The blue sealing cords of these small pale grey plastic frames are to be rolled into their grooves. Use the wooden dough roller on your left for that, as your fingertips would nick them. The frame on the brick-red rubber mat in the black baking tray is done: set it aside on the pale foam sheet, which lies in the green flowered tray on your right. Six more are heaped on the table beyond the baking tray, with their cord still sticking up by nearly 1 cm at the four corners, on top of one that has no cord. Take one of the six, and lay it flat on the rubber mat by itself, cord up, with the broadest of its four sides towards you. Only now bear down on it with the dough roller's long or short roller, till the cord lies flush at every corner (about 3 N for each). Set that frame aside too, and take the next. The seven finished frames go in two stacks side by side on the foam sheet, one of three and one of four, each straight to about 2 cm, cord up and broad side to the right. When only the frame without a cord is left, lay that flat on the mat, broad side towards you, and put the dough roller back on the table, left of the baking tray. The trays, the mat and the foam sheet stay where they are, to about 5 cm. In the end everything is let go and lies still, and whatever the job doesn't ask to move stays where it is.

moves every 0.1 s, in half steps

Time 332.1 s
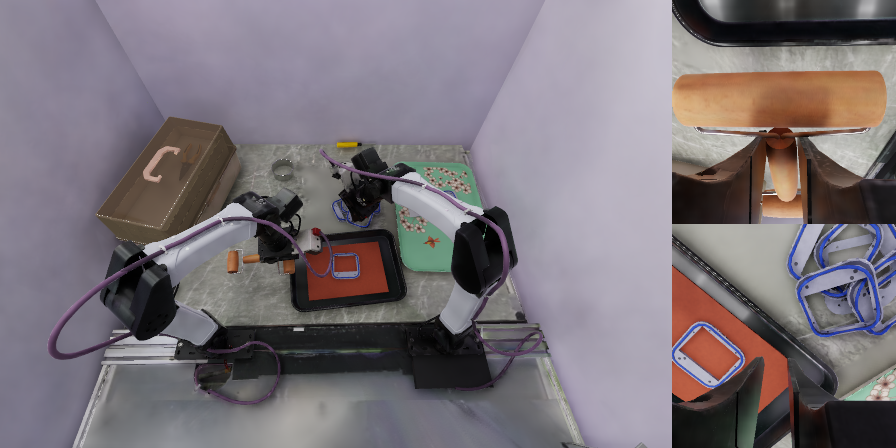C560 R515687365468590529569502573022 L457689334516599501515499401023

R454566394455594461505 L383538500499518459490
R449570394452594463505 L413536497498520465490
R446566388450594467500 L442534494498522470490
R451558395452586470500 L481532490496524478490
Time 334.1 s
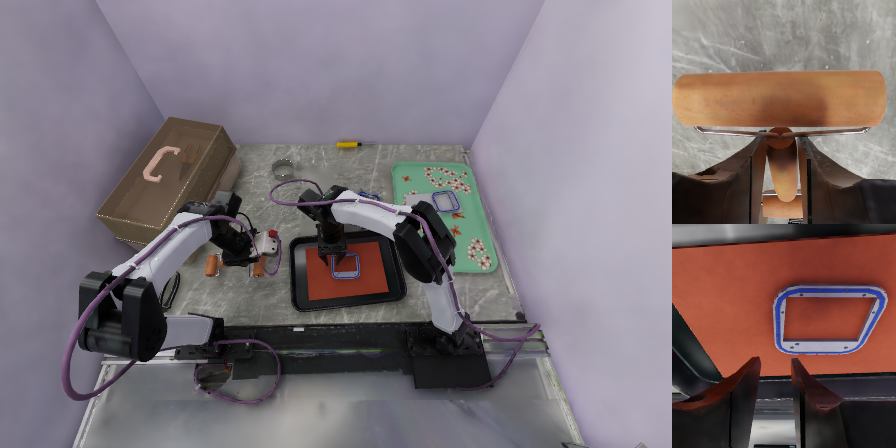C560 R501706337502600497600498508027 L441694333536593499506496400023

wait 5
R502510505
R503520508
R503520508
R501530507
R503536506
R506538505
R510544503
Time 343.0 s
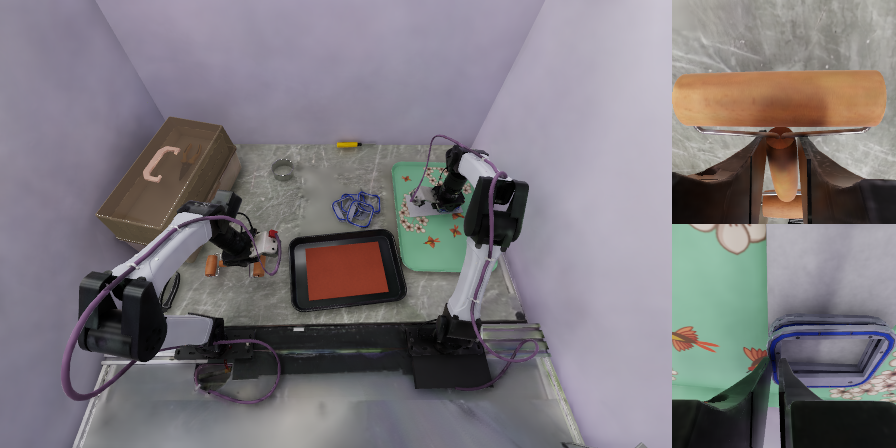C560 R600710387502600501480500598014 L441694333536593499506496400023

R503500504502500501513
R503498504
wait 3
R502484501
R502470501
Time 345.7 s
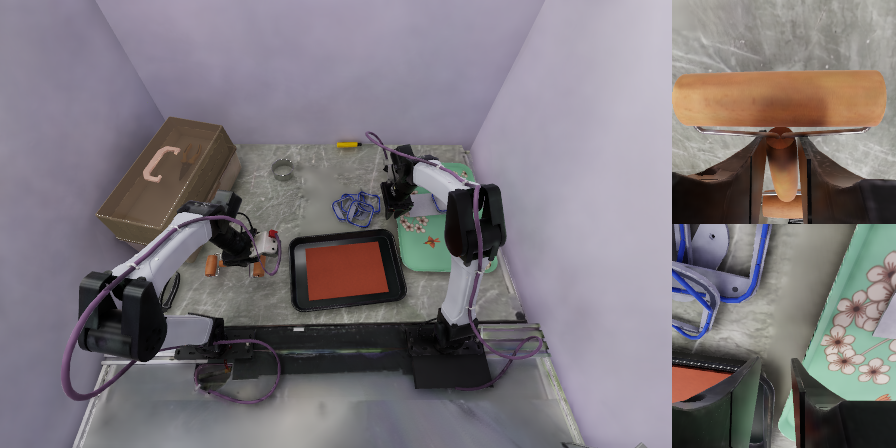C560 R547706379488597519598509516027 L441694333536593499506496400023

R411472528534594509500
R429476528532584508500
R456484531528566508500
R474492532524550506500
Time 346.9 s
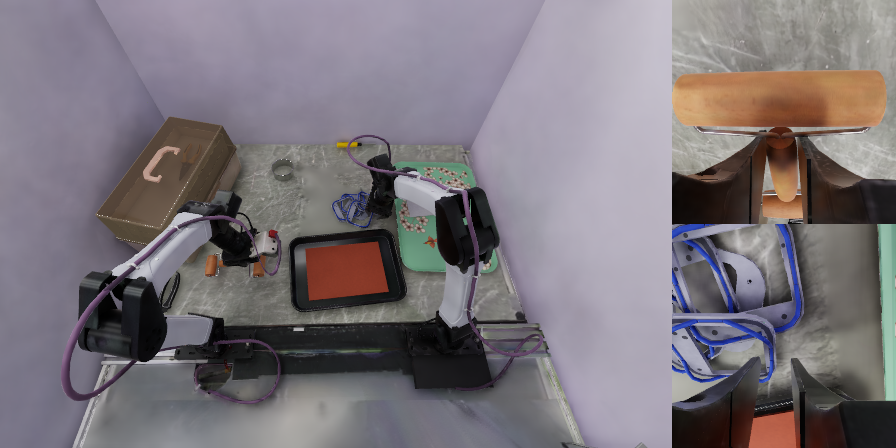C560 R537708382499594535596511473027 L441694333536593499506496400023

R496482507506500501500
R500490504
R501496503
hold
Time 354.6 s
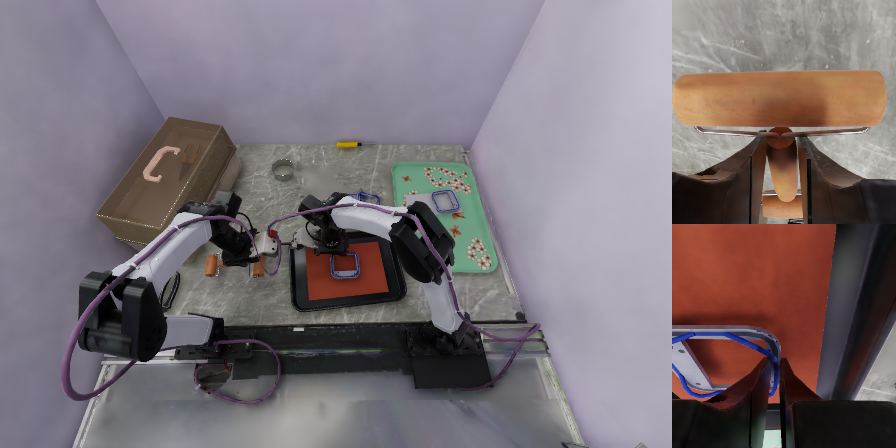C560 R508712345500600501494500600009 L441694333536593499506496400023

R497496501
R497496501
R497496501
R497496501
R497500501
R499504502
R499508502
R500512500
R500512500
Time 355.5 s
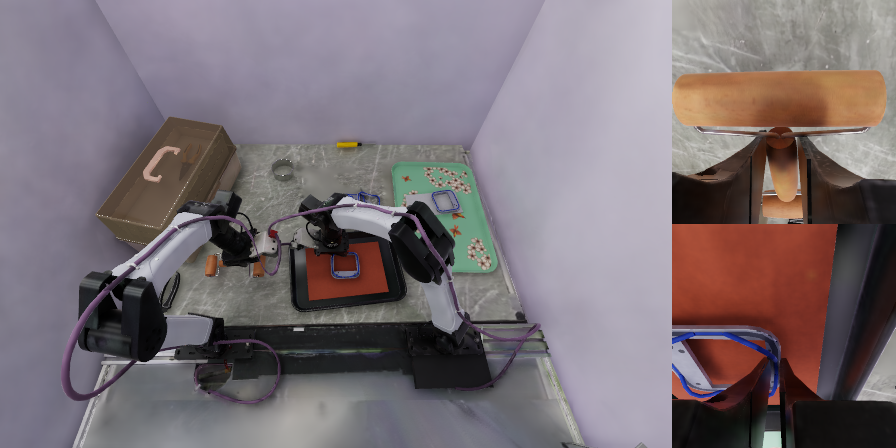C560 R508712345500600501494499600009 L441694333536593499506496400023

R500512500
R500510500
R500508500
R500506500498500499514
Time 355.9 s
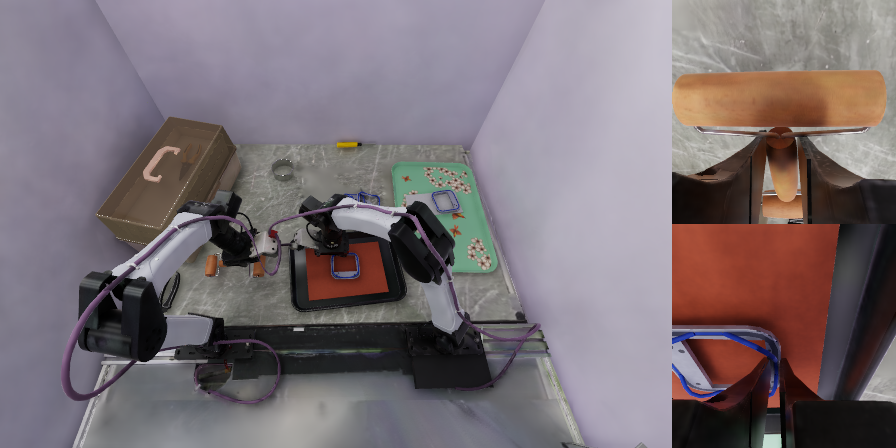C560 R508713345500600501494499600009 L441694333536593499506496400023

R500506500498500499514
R502506501498500499513
R500506500
R500506500
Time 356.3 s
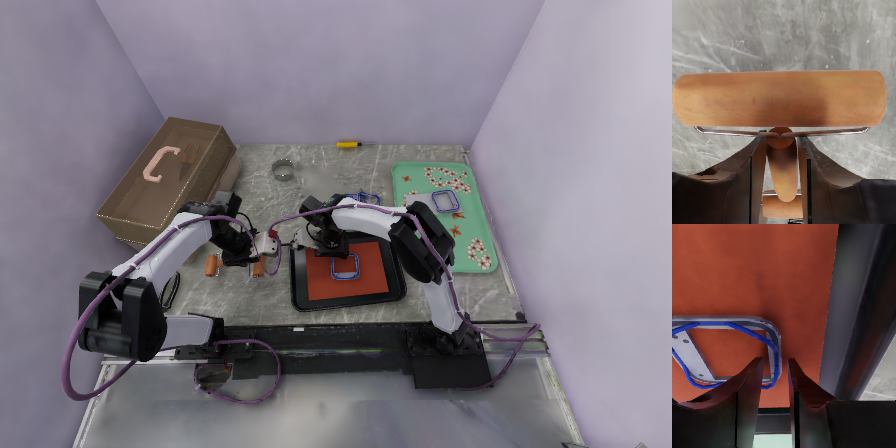C560 R508713345500600501494499600022 L441694333536593499506496400023

R500506500
R500506500
R500492500
R500478500
R497460501
R496444503
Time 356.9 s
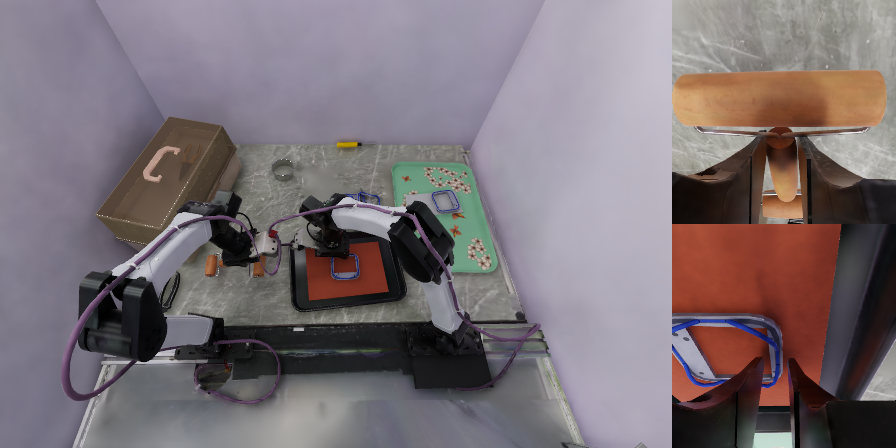C560 R508712345501600500494500600022 L441694333536593499506496400023

R503426520502508513500
R515416532502514522500
R540402571503528542500 L526500502501500507490
R553386602507536560500 L553498503500500513490
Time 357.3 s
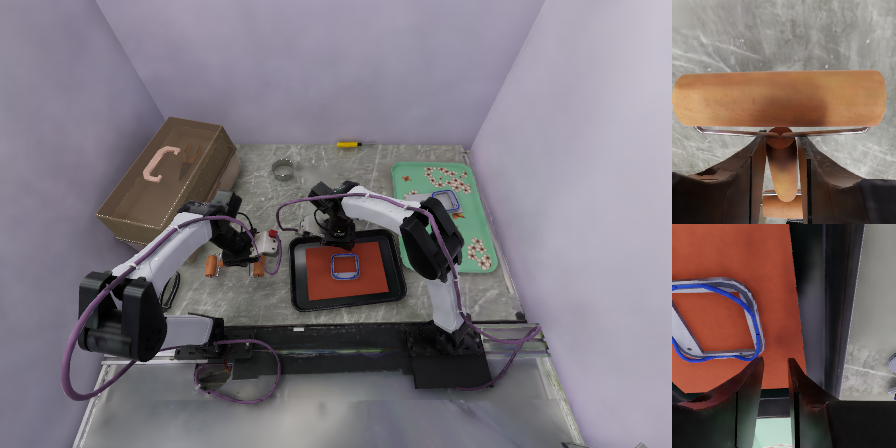C560 R513705352493600500504500600022 L442694333534594498506496400023

R562382623511540574500 L600496507500500525490
R561388629515540578500 L637494518503496533490
R549400623520534578500 L659490533509488539490
R537404619524532578500 L667488540513482541490
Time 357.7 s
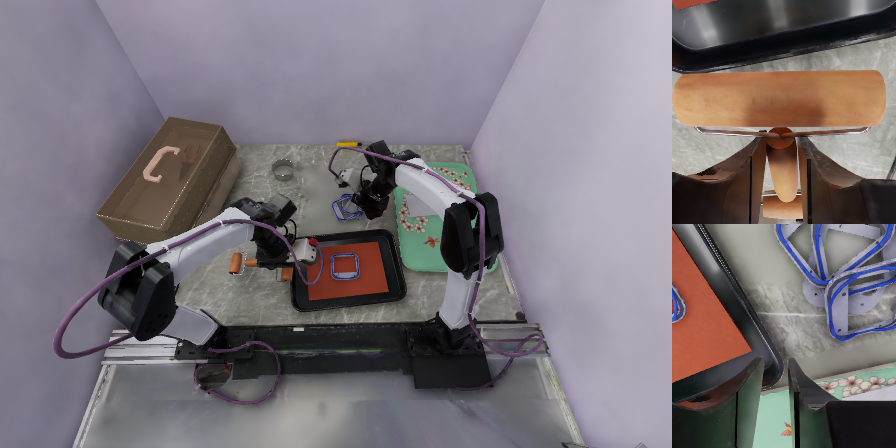C560 R528693371467594511530500595022 L460694331521598492497493400023

R519412598526522568500 L657490537514478541490
R503414581527516560500 L646492531513478541490
R482426547523506542500 L608504518510480537490
R467438524518500530500 L574516509507482533490
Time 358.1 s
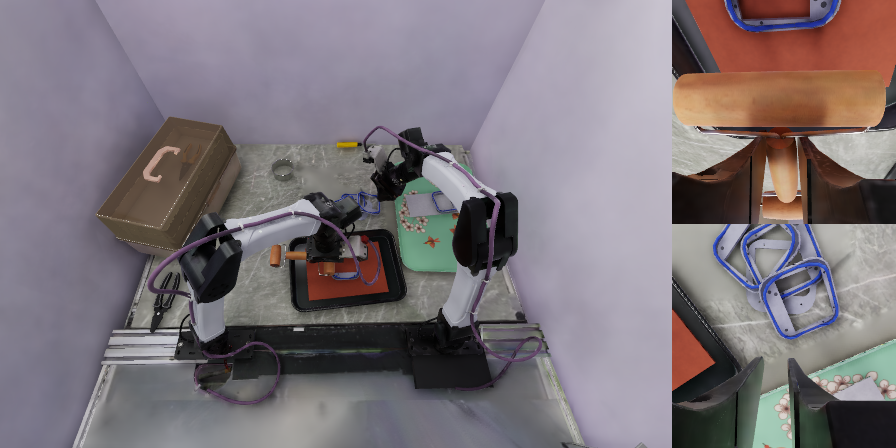C560 R536686386448582525544500590022 L490695336503600498502498400023

R465448506512496520500 L539526503506486528490
R470456500510496516500 L526530502504490522490
R473458499509496514500 L514518503506494514490
R475458500509496514500 L509506505506496510490
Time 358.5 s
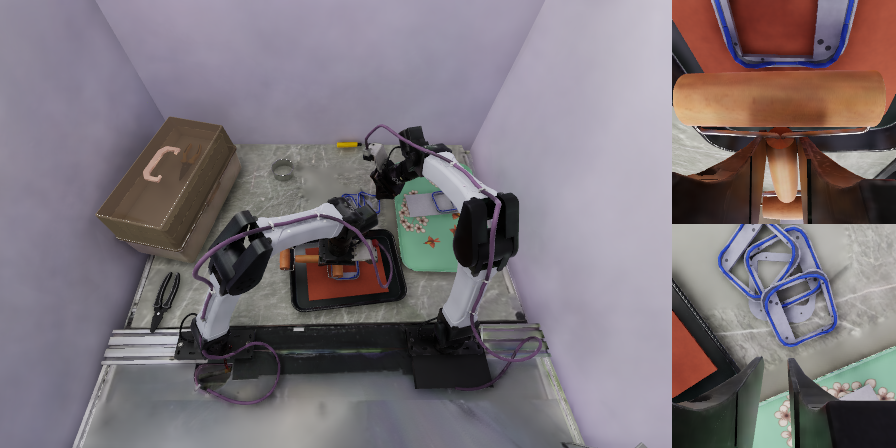C560 R534684386445579526544501590022 L494700336494600498507498400023

R479462500510496512500 L505494503506498505490
R484472501507498508500 L506492505505500503490
R491486500504498505500 L504494505504502505490
R496502500 L505494503504502505490
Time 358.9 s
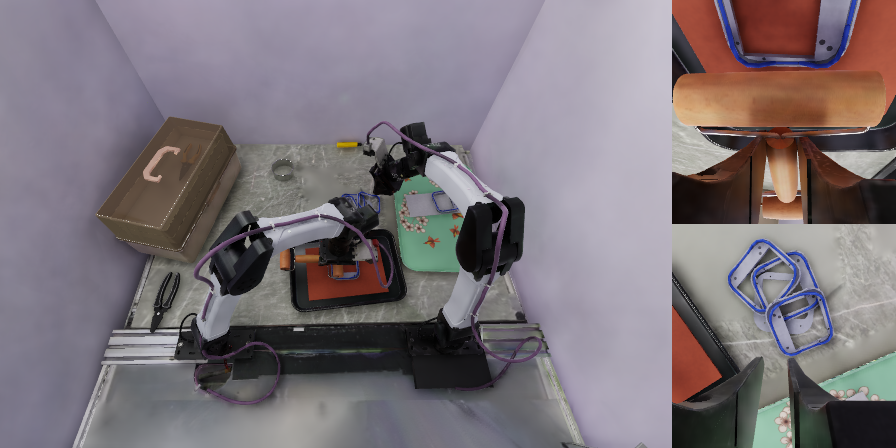C560 R532679387441575529542499591022 L494700337493600498508499400023

R501510498 L504496502
R503512499
R504512497
R503510499
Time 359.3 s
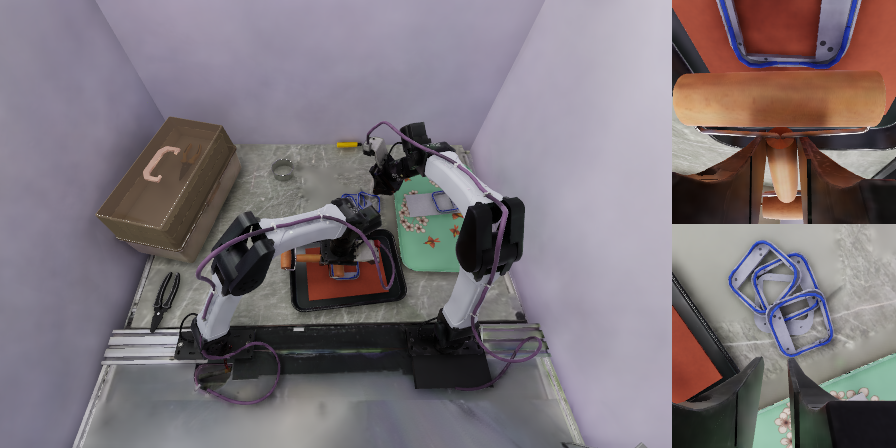C560 R531679386441575529542499591022 L495699337492600500507501400023

R503510499
R503508499
R503508499
R503508499
R503508499
R502508501 L498514499496500503490
R502506501 L496528498495502506490
R502506501 L493542496492502511490
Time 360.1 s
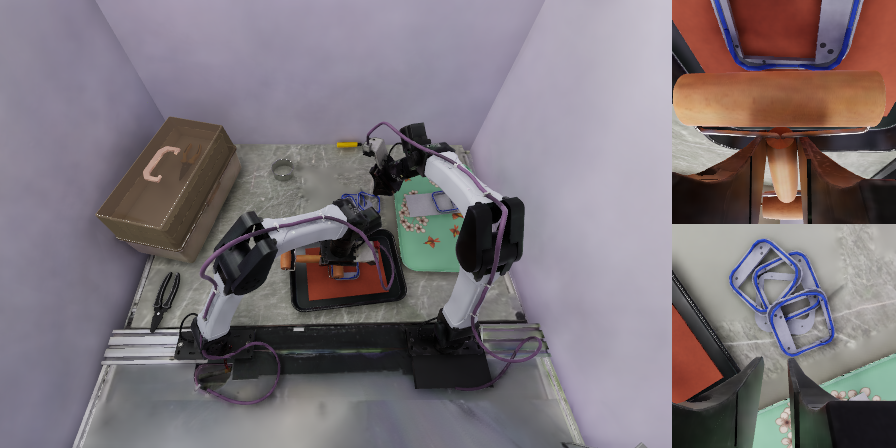C560 R531679386441575528542499591022 L495701337489599499507500400023

R502506501 L490548493491502513490
R502506501 L485554490490502515490
R502506501 L478556486487502516490
R502504501 L469560482486502518490
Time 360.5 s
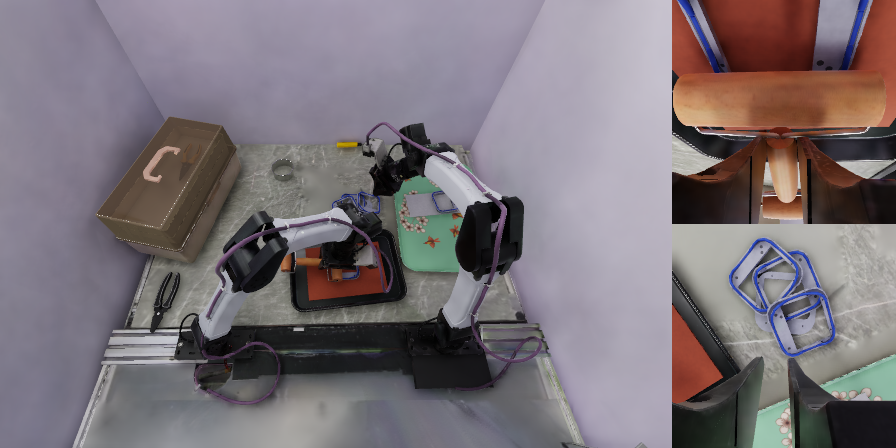C560 R531680386441576528542500591022 L494706336485599496507497400023

L456568477484502521490
L446562474484502521490
L441554474486502518490
L456524484491502509490
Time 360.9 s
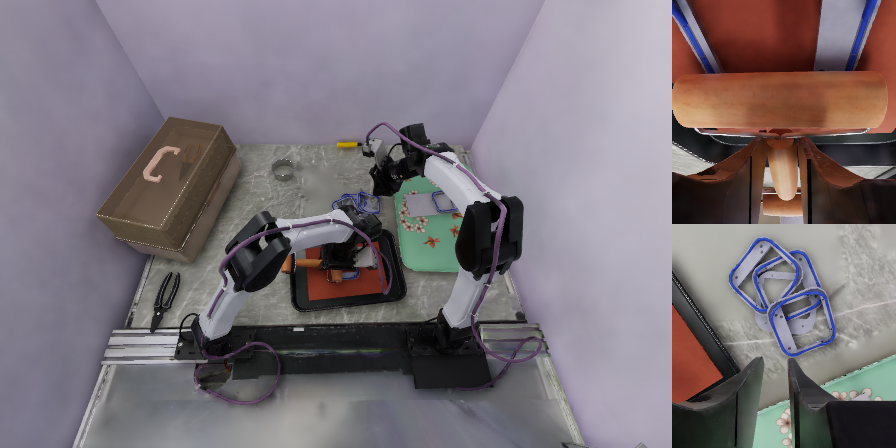C560 R531680386441576528542500591022 L493708336484599496507497400023

L474496493497502501490
L496480498500502496490
L515466501503502490490
L530464502503502490490
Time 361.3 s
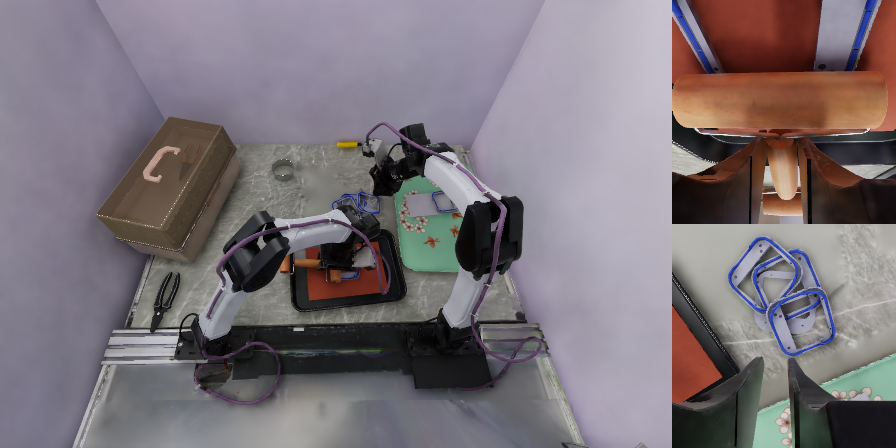C560 R532680386441576528542500591022 L493707336484599496507498400023

L546464502504502488490
L566470503502500492490
L573488493
L565504489494500503490
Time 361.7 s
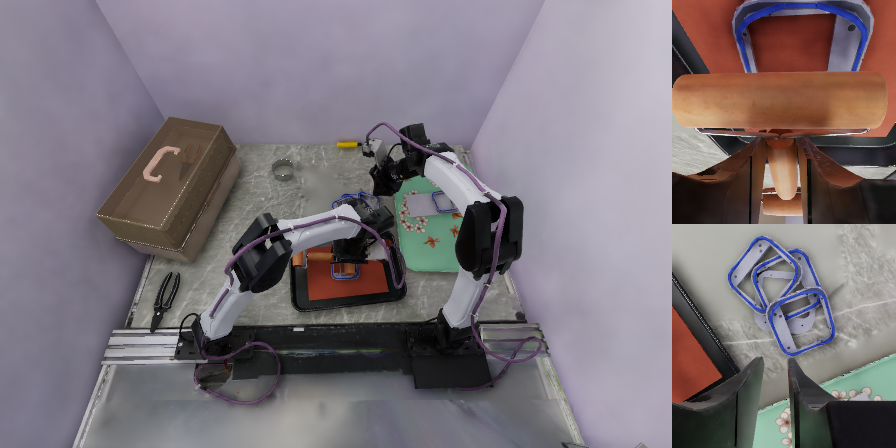C560 R532680386441576528542500591022 L505702339491600501506502400023

L547512484493500505490
L518508482492498507490
L503504486493498505490
L491512486492498507490
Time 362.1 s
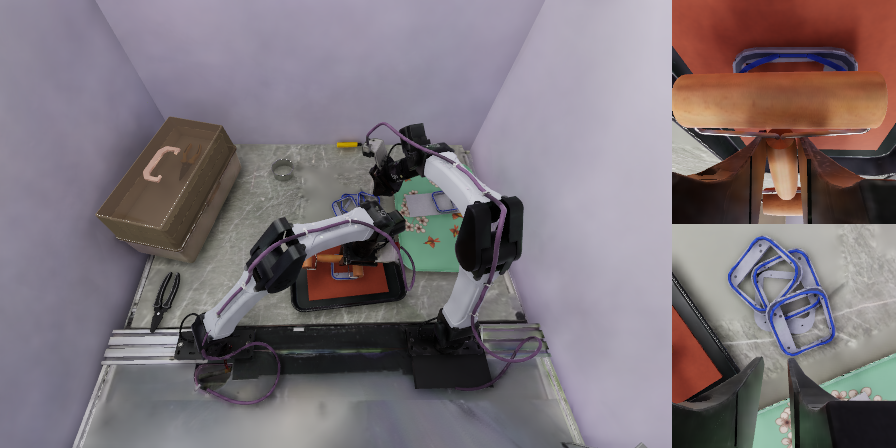C560 R532680386441576528542500591022 L509704339488599500506501400023

L490524485491498509490
L486544484488500514490
L483562480486500518490
L483566477485500519490
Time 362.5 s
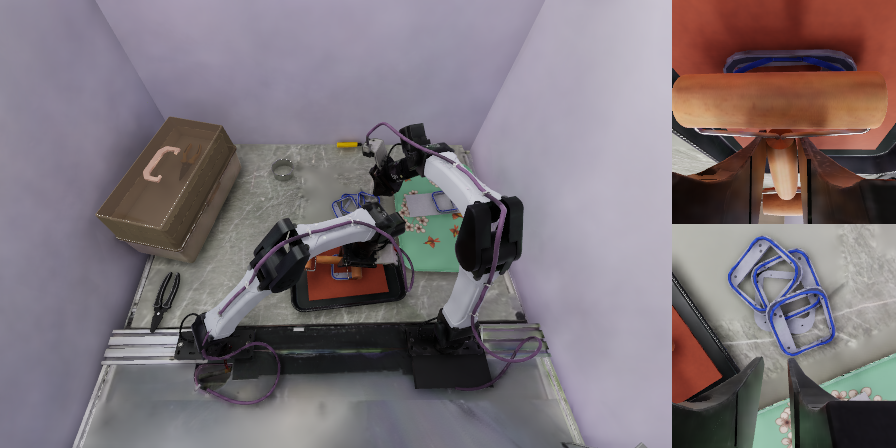C560 R532680386441576528542500591022 L509706338485599498506499400023

L480578474484500521490
L486578475485500519490
L495566475487500516490
L508528484492500503490
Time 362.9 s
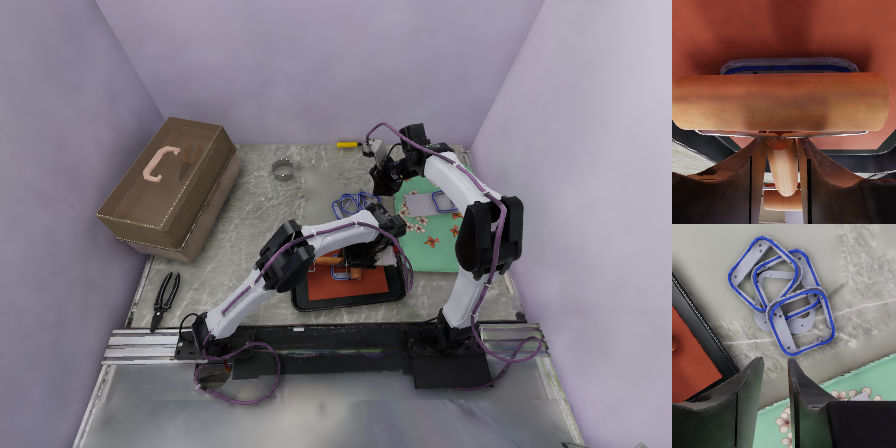C560 R532680386441576528542500591022 L508707338480598497506498400023

L518492491498500490490
L510468494503500481490
L501444498507500474490
L480430494506500476490
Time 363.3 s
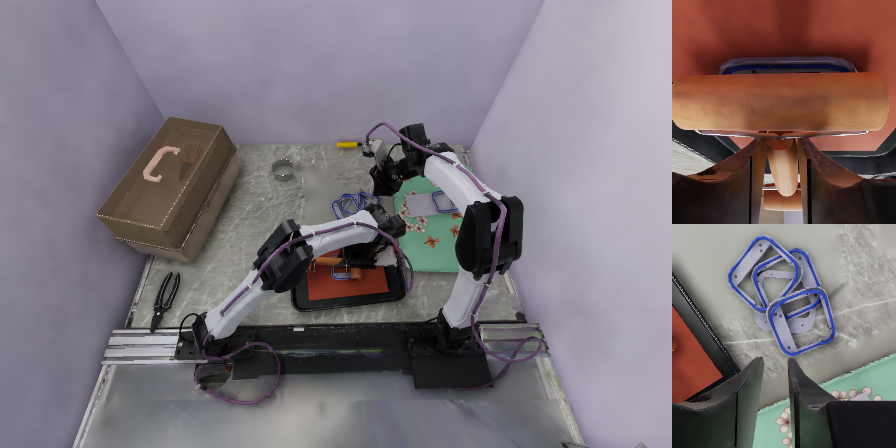C560 R532680386441576528542500591022 L508706337482598498507499400023

L466414496504500480490
L441410496503500481490
L410414496501500485490
R486508479496514491500 L369444495498502478490
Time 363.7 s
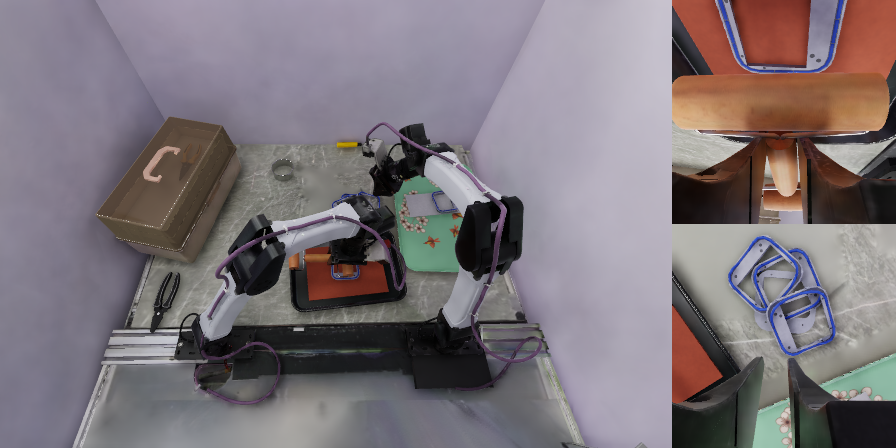C560 R532680386442576528543500590022 L498695335489599499508500400023

R473518457490528484500 L351464496499504468490
R451534422483548473500 L345486498500506457490
R438536402479566466500 L356498503504508450490
R438528402478580464500 L368506506506510446490
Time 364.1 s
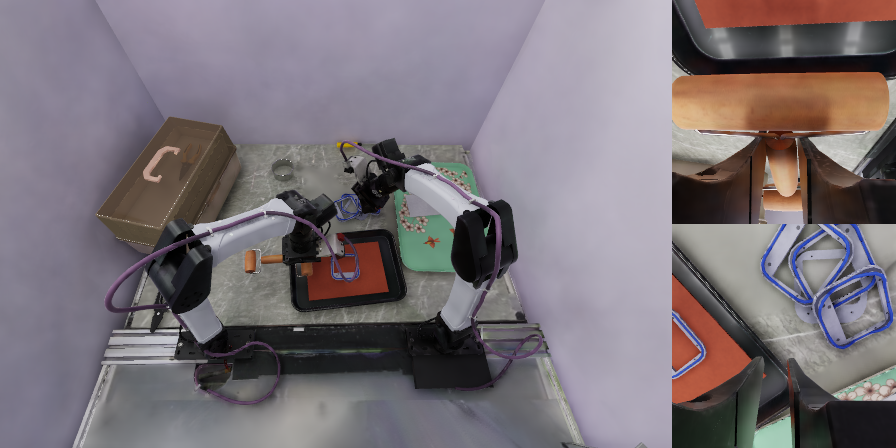C560 R522688373458587525555503583022 L468691333502600497513497401023

R445528408478590464500 L374514504506514446490
R456538403471596465505 L381516503506516449490
R459548397464598465505 L386516501507518452490
R457554396459600467505 L417514499506522458490
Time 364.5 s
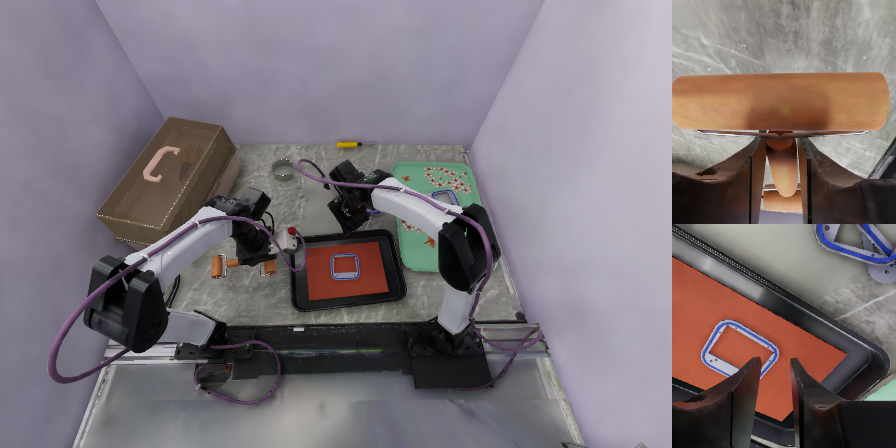C560 R512693358479595523578502562026 L447692333519598498517495402023

R451552395455598470500 L445512498507524465490
R455544400457592475500 L485510494505526473490
R459538406460586481500 L507510488504522480490
R478534434471566487500 L517508489502518483490
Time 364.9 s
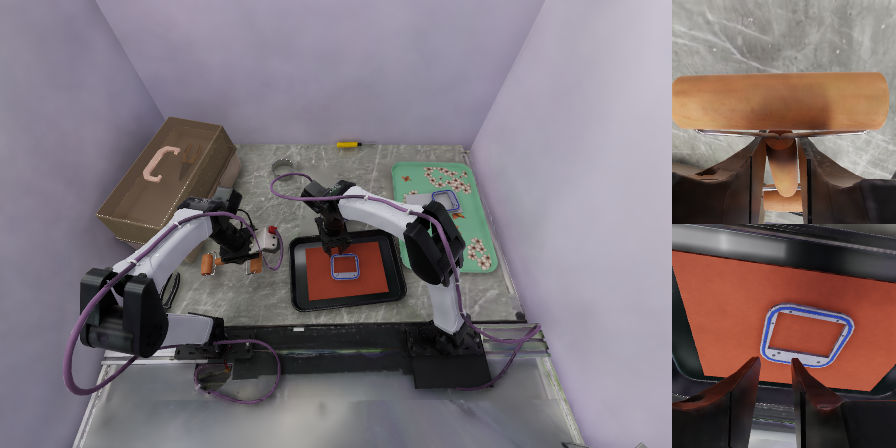C560 R502702341498600505597500524027 L438693335529596500511497401023

R489532456478550491500 L516506486500512487490
R496520478487532495500 L513506489502508488490
R499512488493518496500 L513506489501506489490
R502504492495510497500 L510506489500504491490
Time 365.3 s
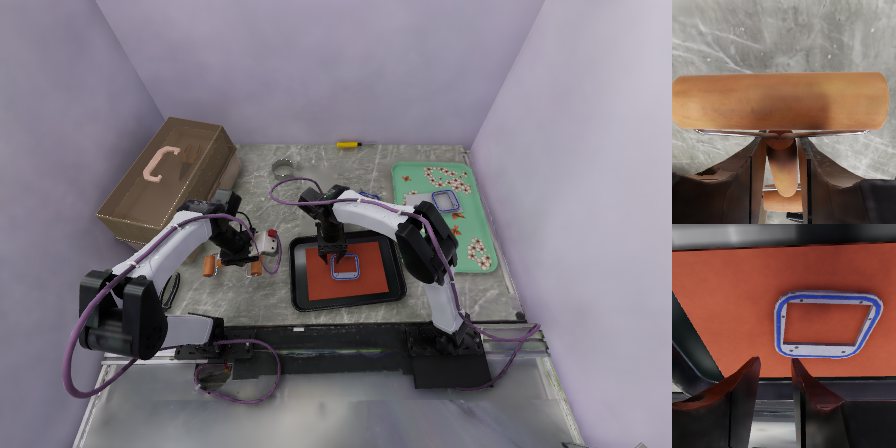C560 R501705338500600499600500509027 L439694333532595498507496400023

R504504493497506496500 L508502497501502494490
R505504494497506496500 L504500500
R505504494497504496500
R506504497497504496500
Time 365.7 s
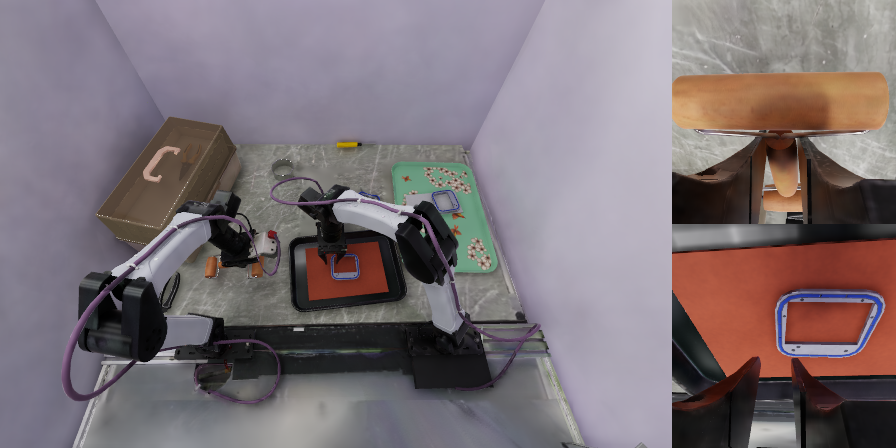C560 R501705338500600499600500507027 L440694333535594498506495400023

R507504495
R506504497 L498500504
R505502496
R504502497
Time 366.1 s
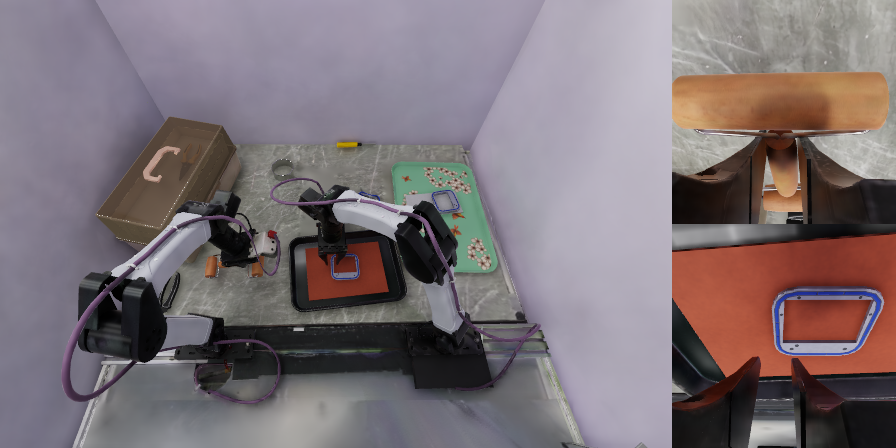C560 R501705337501600498600499506027 L440694333535594498506496400023

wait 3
R501514503
R503526504500498500500
R503526504
R500530504
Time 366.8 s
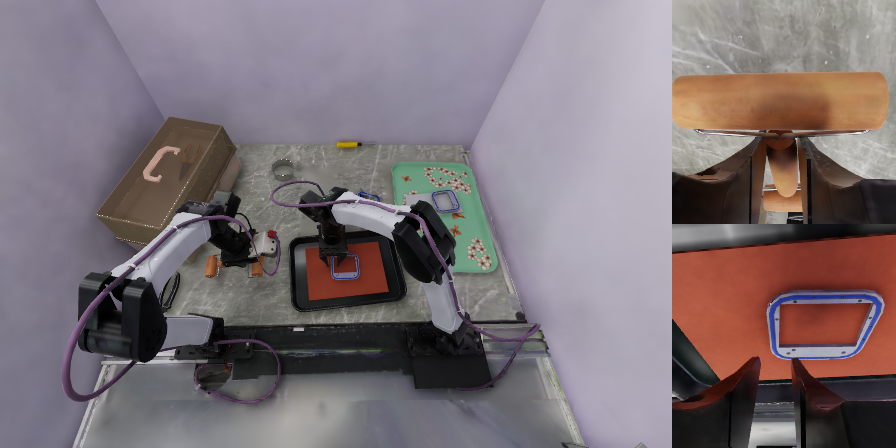C560 R502708336503600496600497506027 L440694333535594498506496400023

R495526509
R494522511503496504500
R494522511
R497522510
